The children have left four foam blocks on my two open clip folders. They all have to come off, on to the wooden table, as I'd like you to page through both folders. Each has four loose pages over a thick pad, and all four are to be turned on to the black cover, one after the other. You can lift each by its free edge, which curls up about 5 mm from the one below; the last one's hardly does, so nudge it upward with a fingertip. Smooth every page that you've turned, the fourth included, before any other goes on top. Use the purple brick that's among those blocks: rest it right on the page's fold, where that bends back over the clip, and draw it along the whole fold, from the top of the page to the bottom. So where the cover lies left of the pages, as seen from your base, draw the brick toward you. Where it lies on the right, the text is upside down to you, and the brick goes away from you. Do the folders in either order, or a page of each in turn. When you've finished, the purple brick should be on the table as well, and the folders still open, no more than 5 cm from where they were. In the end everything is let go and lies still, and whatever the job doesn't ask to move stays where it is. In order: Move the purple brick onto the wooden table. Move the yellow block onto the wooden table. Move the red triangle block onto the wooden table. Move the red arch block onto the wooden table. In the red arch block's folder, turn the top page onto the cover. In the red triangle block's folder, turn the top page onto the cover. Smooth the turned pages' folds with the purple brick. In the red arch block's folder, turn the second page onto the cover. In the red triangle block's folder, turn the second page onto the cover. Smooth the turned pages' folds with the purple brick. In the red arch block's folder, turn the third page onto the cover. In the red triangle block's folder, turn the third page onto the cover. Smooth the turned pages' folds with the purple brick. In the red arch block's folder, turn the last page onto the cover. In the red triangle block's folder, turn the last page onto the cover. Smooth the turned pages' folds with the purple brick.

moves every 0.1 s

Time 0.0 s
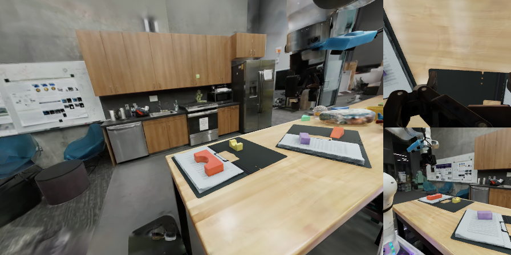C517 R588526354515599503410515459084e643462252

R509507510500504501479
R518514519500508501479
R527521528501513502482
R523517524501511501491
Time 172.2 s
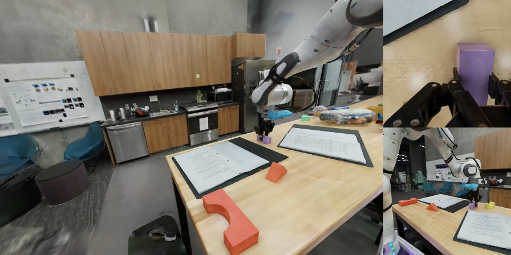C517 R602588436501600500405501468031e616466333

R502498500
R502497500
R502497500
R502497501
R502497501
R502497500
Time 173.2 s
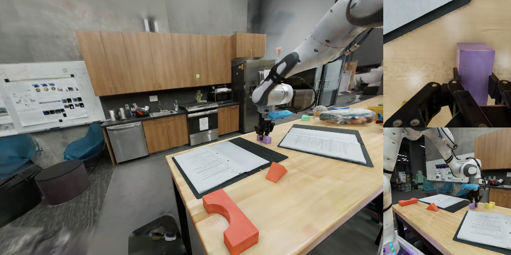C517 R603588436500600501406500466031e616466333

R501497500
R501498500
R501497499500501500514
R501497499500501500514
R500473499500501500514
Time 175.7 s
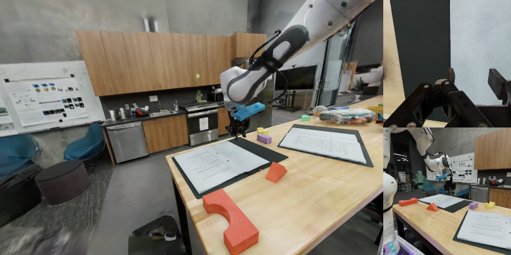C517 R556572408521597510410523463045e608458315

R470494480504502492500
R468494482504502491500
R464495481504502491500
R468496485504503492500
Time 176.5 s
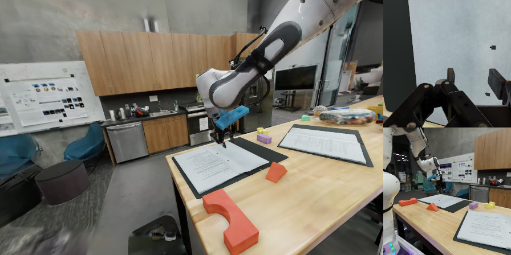C517 R537572394531594514414534463045e600460315

R463497487504502492500
R463497486505503491500
R459496484505503491500
R465496488505503492500
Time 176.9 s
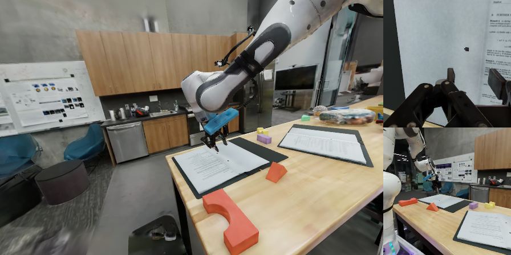C517 R527572388536592516416539463045e594462316

R463497487505502492500
R462497486505503492500
R458497484506503491500
R464497487506503492500
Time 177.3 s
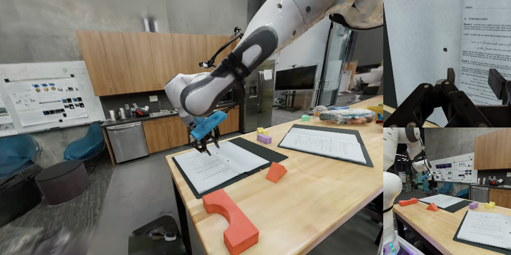C517 R517572382541590518418544463045e588466317

R462497486506502492500
R460497486506502492500
R457496484506503492500
R463497487506503493500
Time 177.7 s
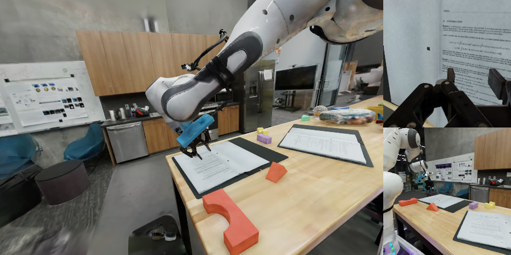C517 R506572375546587520422550463045e579472318

R461497486506503493500
R460498485506503493500
R456497483506503492500
R462497486506503493500
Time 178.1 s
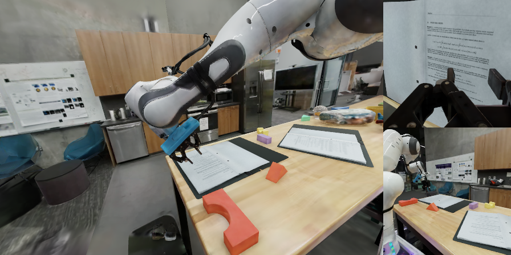C517 R496572369550584522425555463045e571479318

R465510487506503494500
R470520490506503494500
R475525493506504494500
R483526498506504495500
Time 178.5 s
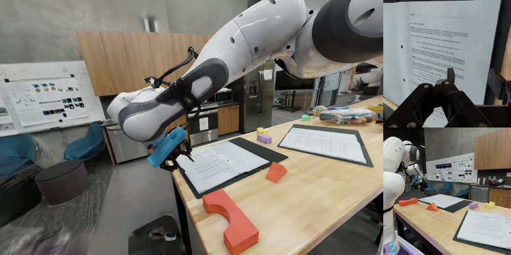C517 R489578365553581523427558463045e563488317

R490523502506504497500
R496518504506503498500
R498512505505503498500
R497508505505503499500
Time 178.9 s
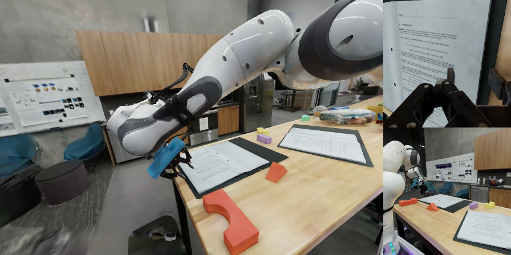C517 R489585365556580523429560464045e559493318

R495507504505502500500
R495505504506502501500
R496504505506502501500
R499502505506502501500
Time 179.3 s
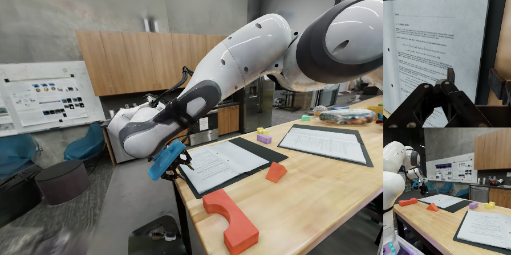C517 R489587365556580523429560464045e559494318

R501501505505502500500
R502500505505502500500
R502500505505502500500
R502499504505502501500
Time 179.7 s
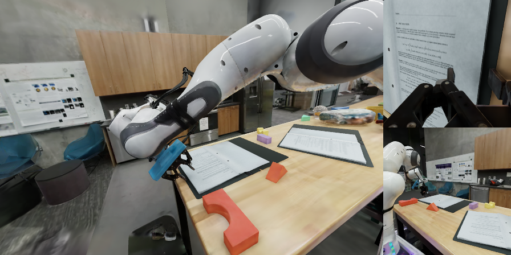C517 R489587366556579523429561465045e559494318

R501499504505502501500
R501498503505502501500
R501498503505502500500
R501498502505502500500
R501498502505502500500
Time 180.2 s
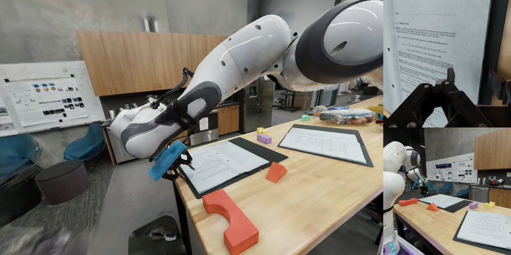C517 R489587367556579524428561466045e559494318

R501498502504501500500
R500498501
hold
R500498498
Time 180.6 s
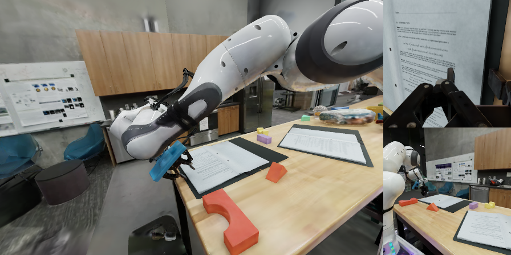C517 R490587367557579525428562469045e559494318

R500498498
R500498499
hold
hold
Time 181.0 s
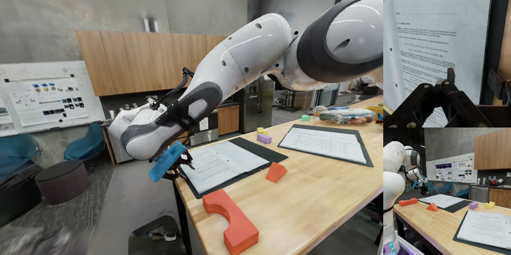C517 R489587367556578526428562469045e559493318

hold
hold
R501500501500500500460
R502498501500500500460
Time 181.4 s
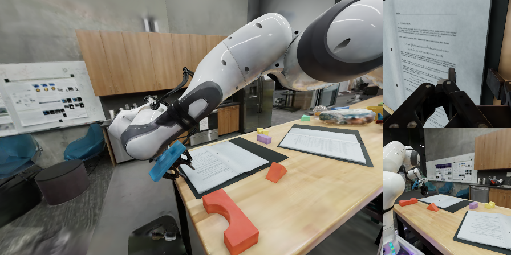C517 R490587367556578526428562469038e559493318

R505494502500500500460
R507489503500500500467
R510485505500500500477
R513482506499500500486
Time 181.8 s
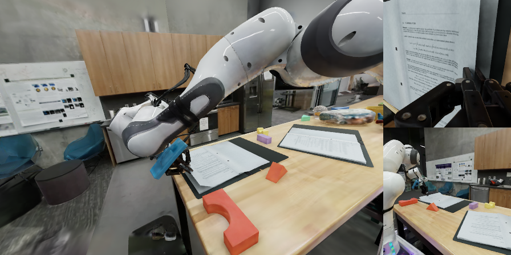C517 R491584368556578526428562469004e561490317

R516465506498500502495
R518449507497499504500
R525438509494499508500
R533433510491499512500
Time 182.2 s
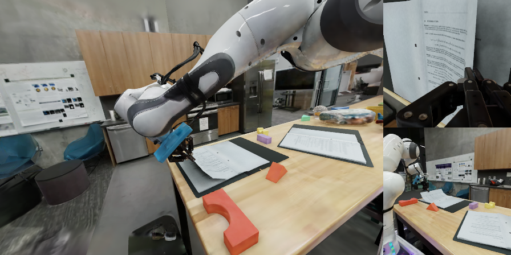C517 R495570371553581526425559470001e568481317

R544439514489499517500
R552446516488498521499
R554460515488497521499
R553470512489497519499
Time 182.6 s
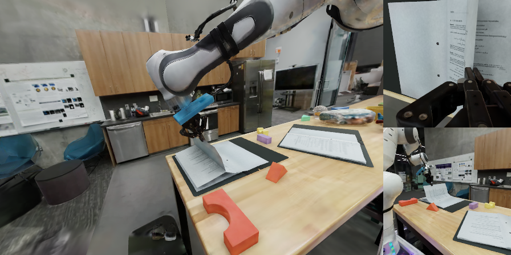C517 R508554378536592517415540466001e587465314

R546479508490497517499
R542487507491497516499
R540491506491497516499
R538493506491497515499
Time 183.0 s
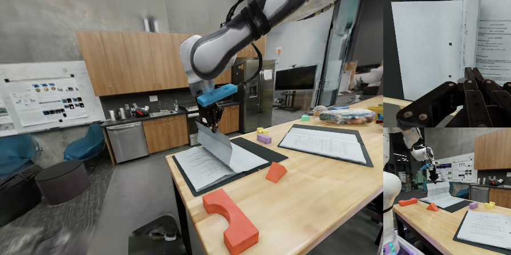C517 R521549384520597511410523463001e602457308

R527495502493497511499
R523497500494497510499
R517499499494497509499
R515500499495497509499
